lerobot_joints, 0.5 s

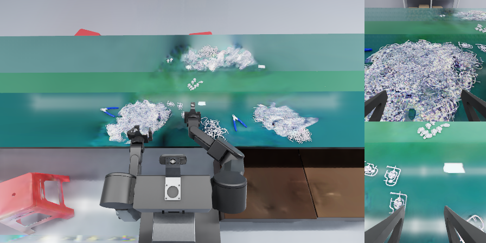R joints -37 14 58 -79 -39 -50 38, 570 -89 59, 78 1 -63, 0 -100 -2, 55. L joints -4 -5 1 104 5 0 -31, 447 227 81, 94 -1 -35, 0 -100 1, 99. Camera -140 -39 1237, 48 1 -88, 0 -100 -1
{"right_j1.pos": -37.3, "right_j2.pos": 14.1, "right_j3.pos": 58.2, "right_j4.pos": -79.2, "right_j5.pos": -38.9, "right_j6.pos": -49.9, "right_j7.pos": 38.2, "right_grip.pos": 55, "left_j1.pos": -3.9, "left_j2.pos": -4.8, "left_j3.pos": 0.8, "left_j4.pos": 104.4, "left_j5.pos": 5.2, "left_j6.pos": 0.4, "left_j7.pos": -31.1, "left_grip.pos": 99}

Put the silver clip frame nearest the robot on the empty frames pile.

{"right_j1.pos": -41.7, "right_j2.pos": 6.9, "right_j3.pos": 58.4, "right_j4.pos": -66.9, "right_j5.pos": -40.9, "right_j6.pos": -47.9, "right_j7.pos": 38.6, "right_grip.pos": 56, "left_j1.pos": -3.8, "left_j2.pos": -4.9, "left_j3.pos": 0.9, "left_j4.pos": 104.7, "left_j5.pos": 5.3, "left_j6.pos": 0.4, "left_j7.pos": -31.5, "left_grip.pos": 99}
